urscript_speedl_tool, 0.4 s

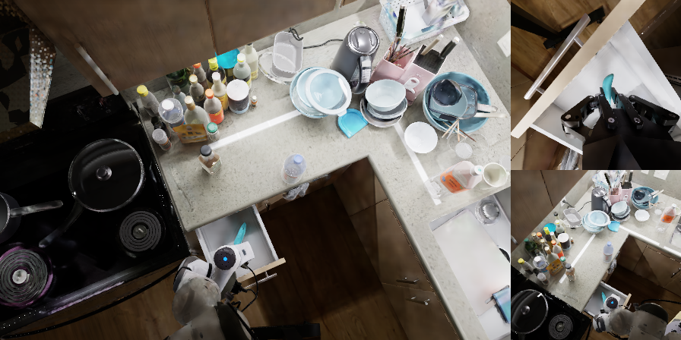R -81 1545 4, 2 100 -1, -93 2 37, 22. Camera 1464, 1 97 23, 100 -1 0

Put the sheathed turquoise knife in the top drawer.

speedl(in_tool([0.000, -0.001, 0.032, 0.00, 0.00, 0.00]), a=5)
rq_move(133)
